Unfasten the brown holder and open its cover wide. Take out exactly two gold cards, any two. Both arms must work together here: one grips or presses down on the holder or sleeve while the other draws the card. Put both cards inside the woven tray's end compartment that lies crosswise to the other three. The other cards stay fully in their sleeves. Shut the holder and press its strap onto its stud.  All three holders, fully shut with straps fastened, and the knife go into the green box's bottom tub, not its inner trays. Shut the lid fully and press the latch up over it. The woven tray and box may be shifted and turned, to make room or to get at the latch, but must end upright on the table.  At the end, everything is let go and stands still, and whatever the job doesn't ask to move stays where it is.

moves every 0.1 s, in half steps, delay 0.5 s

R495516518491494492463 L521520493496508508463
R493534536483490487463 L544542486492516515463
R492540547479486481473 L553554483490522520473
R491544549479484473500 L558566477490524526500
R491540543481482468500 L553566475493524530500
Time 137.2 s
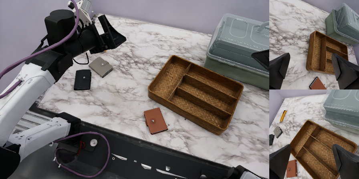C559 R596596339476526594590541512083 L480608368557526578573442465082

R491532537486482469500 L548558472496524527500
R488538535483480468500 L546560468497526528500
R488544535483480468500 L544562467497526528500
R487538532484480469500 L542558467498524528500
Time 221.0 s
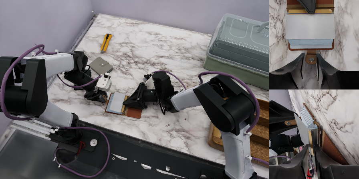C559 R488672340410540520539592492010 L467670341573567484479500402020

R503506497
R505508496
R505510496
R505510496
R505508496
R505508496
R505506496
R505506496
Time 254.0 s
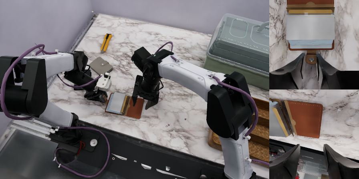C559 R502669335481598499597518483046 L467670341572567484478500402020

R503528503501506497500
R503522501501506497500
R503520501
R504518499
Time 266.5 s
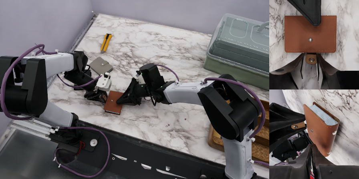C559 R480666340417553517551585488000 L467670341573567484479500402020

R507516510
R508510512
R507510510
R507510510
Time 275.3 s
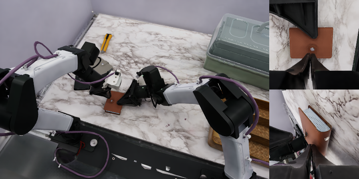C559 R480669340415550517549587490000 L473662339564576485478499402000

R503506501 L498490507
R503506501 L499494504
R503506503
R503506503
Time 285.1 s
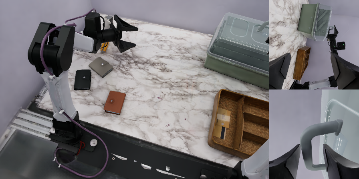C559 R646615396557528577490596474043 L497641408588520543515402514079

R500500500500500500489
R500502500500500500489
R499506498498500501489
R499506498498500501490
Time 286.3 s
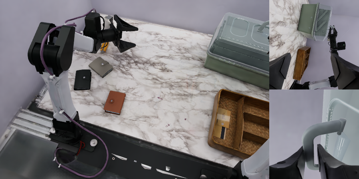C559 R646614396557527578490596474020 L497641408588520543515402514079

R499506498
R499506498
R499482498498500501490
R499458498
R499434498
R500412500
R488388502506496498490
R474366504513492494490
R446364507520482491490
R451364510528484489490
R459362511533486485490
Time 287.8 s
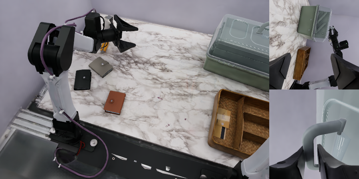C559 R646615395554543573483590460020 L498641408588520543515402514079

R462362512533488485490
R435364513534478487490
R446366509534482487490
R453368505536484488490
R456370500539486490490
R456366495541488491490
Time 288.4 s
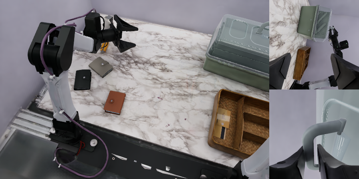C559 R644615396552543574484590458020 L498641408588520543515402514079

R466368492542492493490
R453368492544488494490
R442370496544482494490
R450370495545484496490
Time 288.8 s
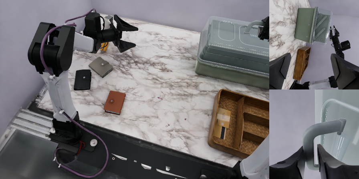C559 R629615399538546580491588453020 L497641408588520543515402514079

R446370496546482498490
R442368496546482500490
R456366495549486501490
R449364493549484503490
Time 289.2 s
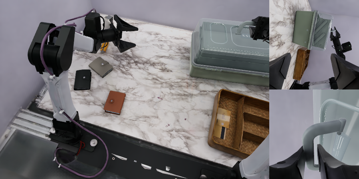C559 R619615398528547583496588452020 L497641408588520543515402514079

R443362493548480505490
R454362494549484507490
R445364493549482507490
R437366489549480509490
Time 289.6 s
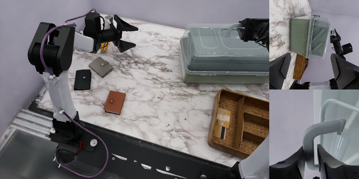C559 R607615397515548586503587451020 L497641408588520543515402514079

R448368489547482510490
R441368487548480512490
R435370487546476512490
R447372486546482512490
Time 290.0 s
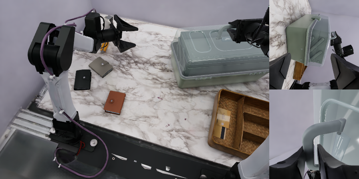C559 R596615396503548588509587452020 L497641408588520543515402514079

R440372484544478513490
R434374479545476515490
R446376482543480516490
R439378475543478516490
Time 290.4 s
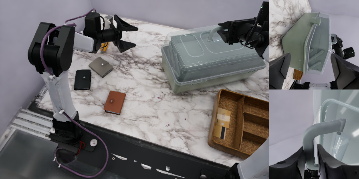C559 R584614393491548587514587453020 L497641408588520543515402514079

R433380475541476516490
R444384476541478516490
R437386474539476517490
R434390471537474517490
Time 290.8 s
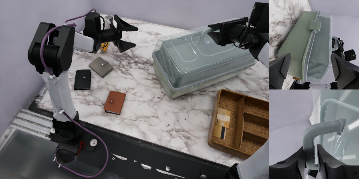C559 R573613390478547586519588457020 L497641408588520543515402514079

R443390474537478517490
R455412479535482518490
R469434483533486519490
R489454493533494519490
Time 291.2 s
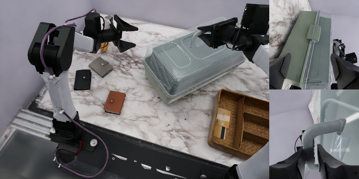C559 R562612385466546582523589460020 L497641408588520543515402514079

R502468506533500519490
R513458513530504520490
R518464517526508521490
R518470517521508520490
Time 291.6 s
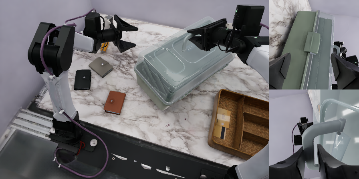C559 R552612381455544578527590465020 L498641408588520543515402514079

R518480517519508519490
R520482517516508518490
R522490516514508517490
R524498515513510515490
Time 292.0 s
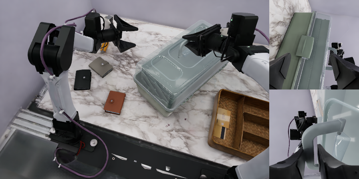C559 R549615379452540578528591471020 L498641408588520543515402514079

R524504515511510513490
R524506515508510512490
R526512517505510509490
R526518517505510509490
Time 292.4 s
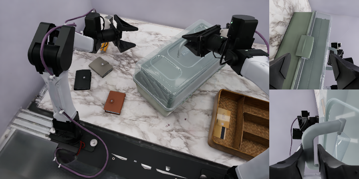C559 R549614379450535579525593475020 L498641408588520543515402514079

R526522517505510509490
R526522517505510509490
R526522517502510508490
R526522517502510506490
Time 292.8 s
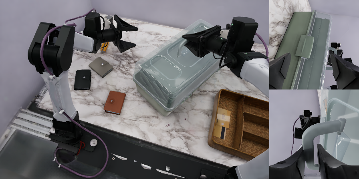C559 R549614379449532580523595477020 L498641408588520543515402514079

R526522517500510506490
R528522516500512506490
R526522517500512506490
R523522513499510504490
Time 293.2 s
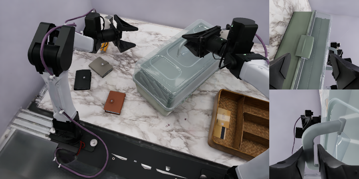C559 R549614379449530581522595479020 L498641408588520543515402514079

R521522514497510503490
R519522513496510501490
R519522513494510500490
R516522512494508500490
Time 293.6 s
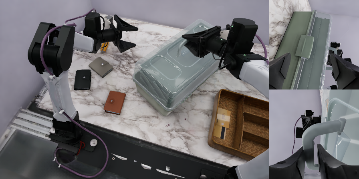C559 R549614379448528581521596480020 L498641408588520543515402514079

R516522512493508498490
R516522512493508498490
R516522512493508498490
R516522510493508498490
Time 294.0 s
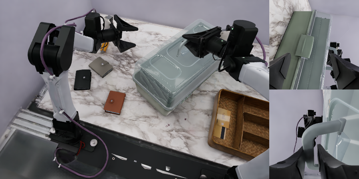C559 R549614379448525581519597483020 L498641408588520543515402514079

R513520508493506498490
R511520507493506498490
R508520506493504498490
R508520504491504499490
R505520503491504499490
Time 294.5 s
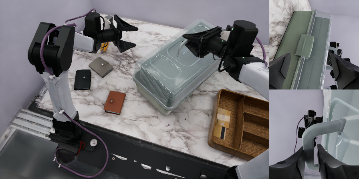C559 R550614379448525582519597483020 L498641408588520543515402514079

R505520503491504499490
R505520503493504498490
R505520503493504498514 L517506493
R505518503493504498505 L534514483
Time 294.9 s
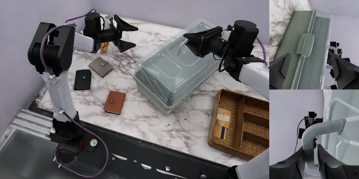C559 R550614380449524582518597483020 L498641408588520543515402514079

R504518501493502498500 L547520476
R483510487494492500495 L557528469
R478514484492490501500 L555536468
R478514484492490501500 L550538471496496501500
R482516485489502491500 L546542474496494501500
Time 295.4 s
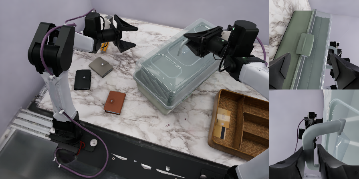C559 R553615382454525585518597481030 L498641408588519543515402514079

R486518483486514482500 L548544474494494502500
R491520484483526472500 L548548474494494502500
R501520483481534466500 L548548474494494502500
R502522480478534463500 L531540484494494502500
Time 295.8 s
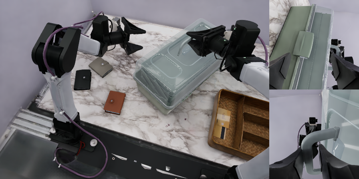C559 R554615382454525585518597482026 L508642403589518541515402512079

R503522478477534461500 L514534491494494502500
R507526470470524459500 L499526498496494501500
R511530463463514457500 L496526499497496503500
R514534453460504460500 L495528497495496504500
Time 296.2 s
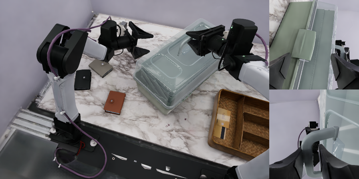C559 R554615383467532589523594475026 L516645399589518541514402512079

R514538451461498464500 L494530496495498504500
R505536458471494474500 L494528496495498504500
R498534463478492484500 L497520497
R490518470489488493500 L499506498
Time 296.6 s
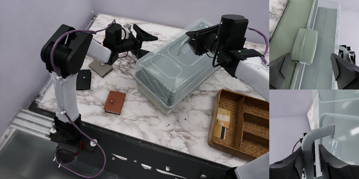C559 R554615383487542590532587463026 L519646398589518542514402512079

R486494477502488499500
R488494475502488499500 L500496500
R485494473502486499500 L500496500
R486496471511486507500 L500496500
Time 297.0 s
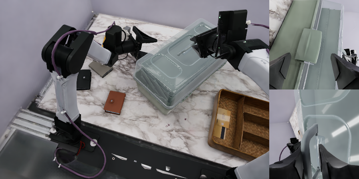C559 R559621378500561579543572445025 L518649397588520543515402515079

R488498470520488517500
R488498470521488519500
R484498478513488515500
R479498486507486510500
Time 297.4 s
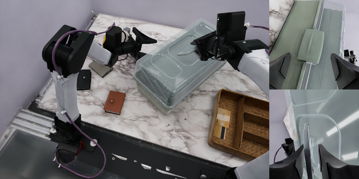C559 R559622377500561579544571445025 L518650397588520543515402515079

R475498489504486507500
R475498487504486507500
R475498487502486506500
R475498487502488506500
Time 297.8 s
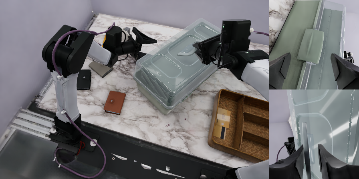C559 R561621374499555584541577451024 L518650397588520543515402515079

R477498488499488504500
R480498490499490503500
R487498492499492503500
R492498496
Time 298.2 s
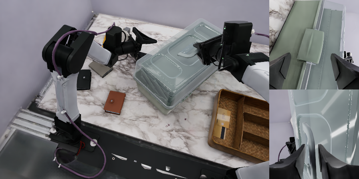C559 R561621374498553585540578453024 L518650397588520543515402515079

R497498497
hold
hold
hold
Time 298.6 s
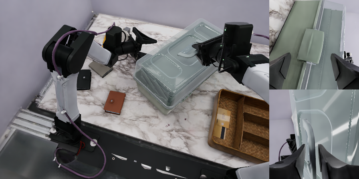C559 R560621373493553585540579454024 L518650397588520543515402515079

hold
R504498501501502497476
R503498501501502497476
R503494503504502499485
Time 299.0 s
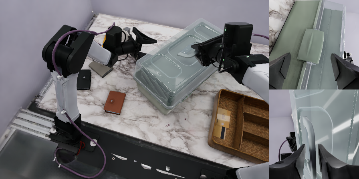C559 R559621373492553584540579454024 L518650397588520543515402515079

R501492504503502501489
R501492504503502501489
R501494504503502501489
R501492504
R501494504
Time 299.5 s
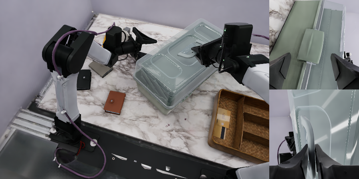C559 R559622372492554584541579454012 L518650397588520543515402515079

R501494504
R501494504
R501494504
R501494504
R501494504
R501494504
R501494504
R501494502
R501494502
R501494502
R501496502
R503502501499500498491
R504506499499500498492
R504506499497500497492
R504506499
R502506499
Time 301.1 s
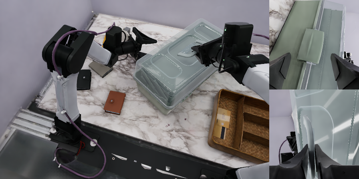C559 R559621373491552585540580455009 L518650397588520543515402515079

R502506499
R502506499
R502506499
R502506499
R502506499
R502506499 L513504496
R502506499 L527508493
R500506500 L539514490
R500506500 L549522490
R500506500 L535530499
R500506500 L520538508496494501500
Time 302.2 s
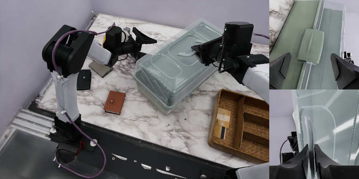C559 R559620373491552585540580455009 L518650397588520543515402515079

R499506498 L507544517494492502500
R499506498 L504546518492492502500
R499506498 L503548516492492502500
R499506498 L502548514492494501500
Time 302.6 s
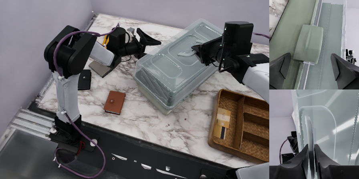C559 R559620373492552585540579455009 L524649393590518540515402511079

R497506499 L502544512492494501500
R497506499 L502540512492494502500
R500506500 L495536518492494502500
R500506500 L489536525494494502500
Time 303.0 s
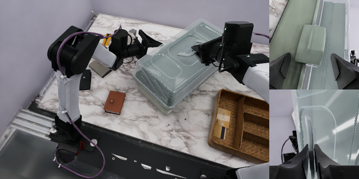C559 R559620373492552585541579455009 L525651394589518541515402511079

R500506500 L483538531492494502500
R497506499 L479540534492496502500
R500506500 L478542535492496502500
R500504500 L481544531494498502500
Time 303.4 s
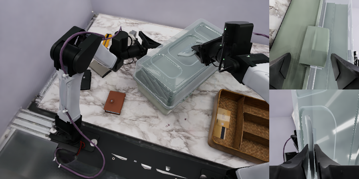C559 R559620373492552585541579455009 L525653394589518541515402511079

R500506500 L483550526494500502500
R499506498 L485552524494500502500
R499506498 L486552521
R500504500 L486550521
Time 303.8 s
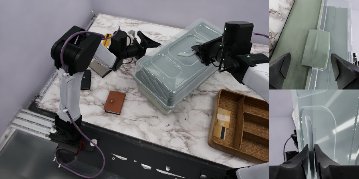C559 R559620373492552585541579455009 L523654397589518542514402512079

R500504500 L490542516
R499504498 L495536512
R499506498 L496516508496500506500
R497504499 L496500508494500506500
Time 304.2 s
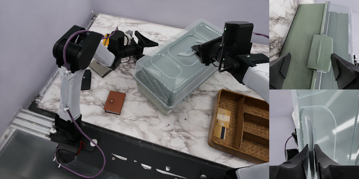C559 R559620373492552585541579455009 L521657400588518543514402513079

R499506498 L497488503490500509500
R499506498 L499474498487498513500
R500504500 L502460493488498514500
R499506498 L506458487488498514500
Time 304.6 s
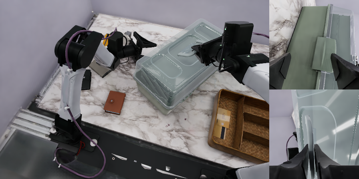C559 R559620373492552585541579455009 L519659401589518543514402513079

R499504498 L504480492488496514500
R499504498 L504508494487496513500
R499506498 L503526501487496511500
R499506498 L501528504490496509500
